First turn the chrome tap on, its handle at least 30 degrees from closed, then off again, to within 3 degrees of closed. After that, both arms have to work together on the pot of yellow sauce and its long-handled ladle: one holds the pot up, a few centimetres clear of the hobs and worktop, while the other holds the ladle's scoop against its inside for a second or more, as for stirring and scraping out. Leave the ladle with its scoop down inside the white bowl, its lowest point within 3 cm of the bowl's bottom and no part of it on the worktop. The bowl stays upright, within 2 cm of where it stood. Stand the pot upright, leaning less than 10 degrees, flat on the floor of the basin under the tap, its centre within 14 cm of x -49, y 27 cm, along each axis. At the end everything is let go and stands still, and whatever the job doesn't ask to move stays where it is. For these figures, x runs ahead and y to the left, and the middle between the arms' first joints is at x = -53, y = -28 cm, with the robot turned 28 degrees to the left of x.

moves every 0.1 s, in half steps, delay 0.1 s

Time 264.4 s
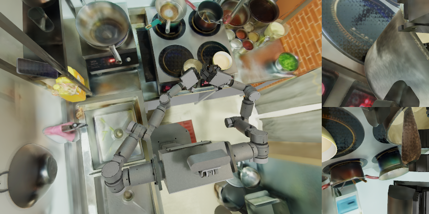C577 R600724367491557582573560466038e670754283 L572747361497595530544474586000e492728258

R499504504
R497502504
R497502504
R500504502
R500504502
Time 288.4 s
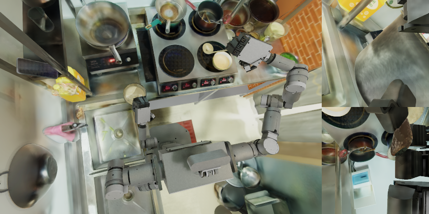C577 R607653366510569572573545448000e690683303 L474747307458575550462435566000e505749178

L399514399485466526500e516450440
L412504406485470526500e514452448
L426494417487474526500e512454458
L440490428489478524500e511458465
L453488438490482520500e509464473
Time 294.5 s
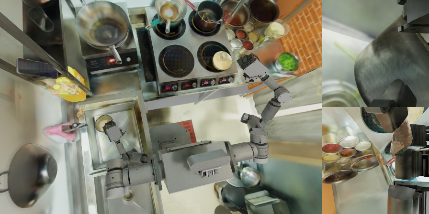C577 R659710379520562576553558438000e694742279 L419822272467594505426471561000e501760209

R500522500 L501520496
R498520500 L500518498498500498500
R498518500 L502516498496500497500
R500518500 L502516498496500497500
R500516498 L502516498e493506484
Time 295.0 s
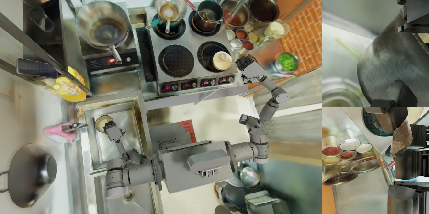C577 R659715380520562576553558438000e693745278 L419827272469595503426474562000e499761205

R500514498 L500512498498500498500e491506482
R500514500 L500512498499500496500
R500512500 L500512498496500497500
R500512500 L500510498
R500510500 L502510498498500498500
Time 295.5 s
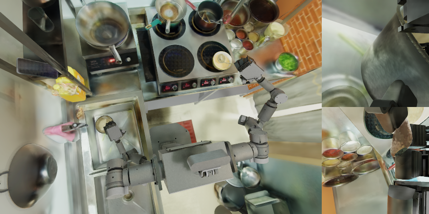C577 R659718379520562576553558438000e692747277 L419830272471596501425476562000e498762203

R498510500 L502508498
R498508500 L500508500
R500506500 L500506500498500498500
R500506500 L500504500
R500506500 L500506500e496502487
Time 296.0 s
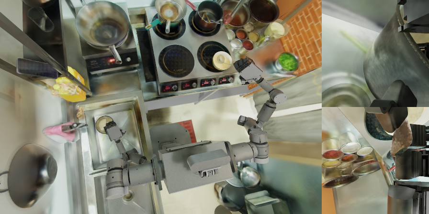C577 R659720379520562576553558438000e691748276 L419831272472596500425478563000e497762203

R500506500 L500506498e494502487
R500504500 L502506498
R500504500 L502506498498500498500
R500506500 L500504500
R500506500 L500504500
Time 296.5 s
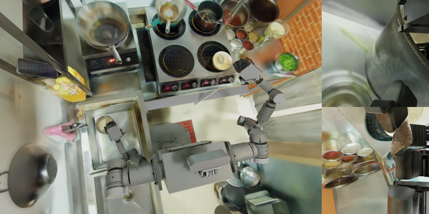C577 R659721379520562576553558438000e691748276 L420833272473596500425479563000e497763202

R500504500 L500506498
R498504500 L500506498
R500506500 L500506498498500498500
R500506500 L502506500
R500504500 L502506498
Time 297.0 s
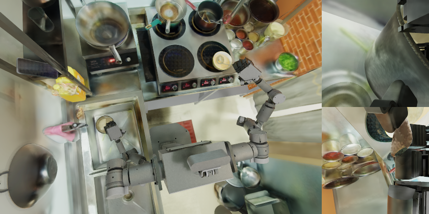C577 R659723379520562576553558438000e690749275 L419833272473596500425479563000e496763202

R500504500 L500506498
L500506498
L502504498e498500489
Le500500490
L500504498
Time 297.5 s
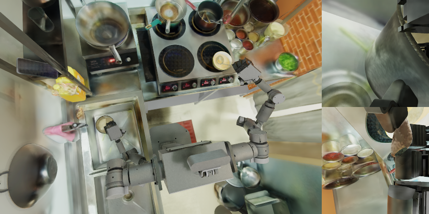C577 R659723379520562576553558438000e690749275 L419833272473596500425479563000e496763201

hold
L502504498
L502504498
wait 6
R500500500500500500540 L500504498498500498540
R500500500500500500540 L500504498498500498540
R500500500500500500537 L500502498498500500531
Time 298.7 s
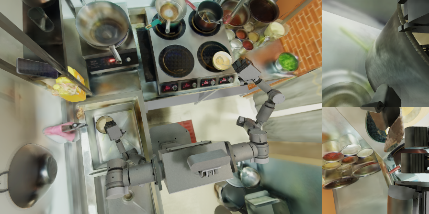C577 R659723379520562576553558438037e690749275 L419833272473596500425480563036e496763200

R500500500500500500518 L502502498500500500512
R500500500500500500508 L502502498500500498506
hold
hold
hold
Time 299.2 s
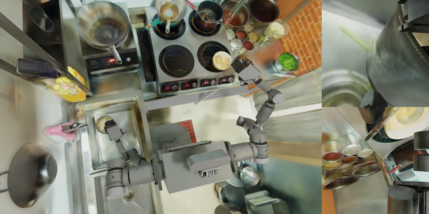C577 R659723379520562576553558438054e691749275 L419833272474596500425480563047e496763200

R500490492 L500494500
R501480484 L500484500
R501478482 L500480500
R501478484 L500480500
R501478484 L500482498
R501478482 L500482498
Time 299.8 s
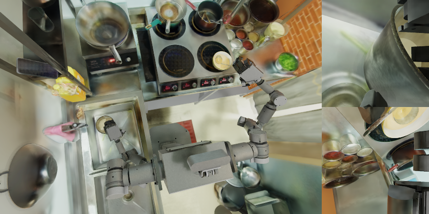C577 R659719376519562576553559438054e692749274 L420830272474597499425481563047e498762199

R501478482 L500480500
R500484488 L500484500
R499480494 L502486498e504496480
R501474496 L502484498e504496478
R501472496 L500482498
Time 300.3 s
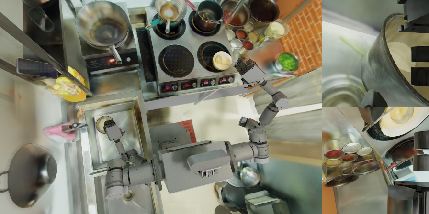C577 R659714372519563575553558438054e694747273 L420825272475597499425481563047e501760197

R501472496 L498480500
R501472496 L500482500
R501470496 L500482500
R500470498 L500482500
R500472498 L500482500e500496478
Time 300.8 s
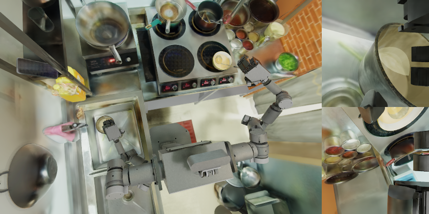C577 R659706371519563575553558438054e697744275 L420820272474597499425481563047e502759194

R500486498 L500484498e499496473
R502496498 L500486498
L500488500
L500488500
L500488500
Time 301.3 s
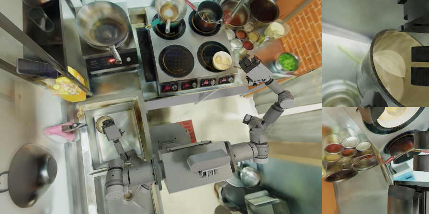C577 R659704371520562576553558438054e698742276 L420816272474597499425481563047e503758191

L500490500e497498481
L500492500e494500478
L500492498
L500494498
L500494500
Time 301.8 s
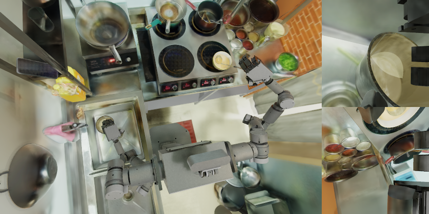C577 R659704371520562576553558438054e698742276 L420814272474597499425481563048e503757188

L500494500
L500494500
L500496500e495500485
L500496500e493500482
L500496500
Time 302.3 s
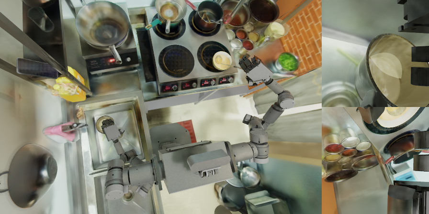C577 R659704371520562576553558438054e698742276 L420813272475597499425481563048e502757187

L500494500
L500494500
L500496500
L500496500
L500496500
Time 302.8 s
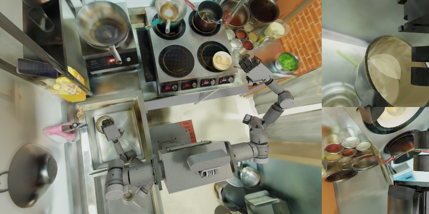C577 R659704371520562576553558438054e698742276 L420811272474597499425481563048e502757185

L500494500e495500485
Le495500485
hold
hold
hold
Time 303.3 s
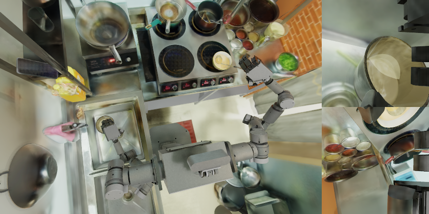C577 R659704371520562576553558438054e698742276 L420811272475597499425481563048e501757184

hold
hold
hold
hold
hold
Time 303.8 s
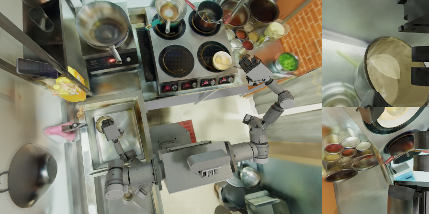C577 R659704371520562576553558438054e698742276 L420810272475597499425481563048e501757184

hold
hold
hold
hold
hold
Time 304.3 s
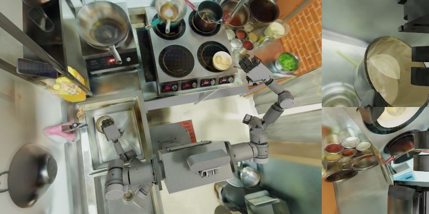C577 R659704371520562576553558438054e698742276 L420810272475597499425481563048e501757184

done
